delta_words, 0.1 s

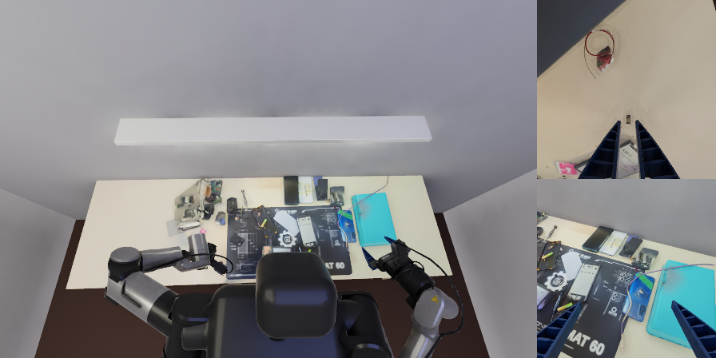R 434 1003 186, -33 58 75, 92 0 40, 101. L -274 1254 167, -8 100 5, -52 0 -85, 15. Camera 1272, 1 91 42, 100 -2 0

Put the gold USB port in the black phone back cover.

L right 1 down 3 tipaway 0
